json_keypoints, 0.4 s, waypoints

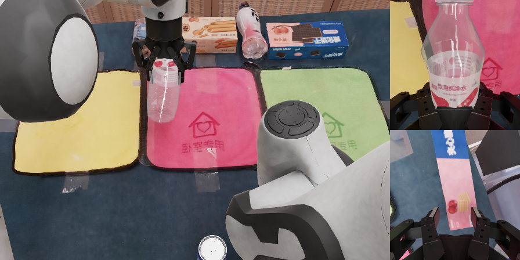R 250 -146 74, -4 -14 -99, -93 37 -1, 49. L 563 77 120, -31 3 -95, -9 -100 0, 54. Camera -1 31 813, 52 -2 -85, -4 -100 0
{"right": {"points": [255.6, -129.5, 192.8, 282.5, -159.0, 74.5, 218.1, -133.7, 73.8]}, "left": {"points": [600.1, 73.5, 233.7, 559.5, 40.2, 119.6, 566.5, 113.9, 119.6]}}

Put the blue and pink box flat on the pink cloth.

{"right": {"points": [237.7, -144.8, 177.4, 278.8, -209.3, 71.0, 175.5, -190.8, 71.7]}, "left": {"points": [600.2, 73.4, 233.8, 561.6, 60.3, 119.7, 564.8, 93.7, 119.7]}}
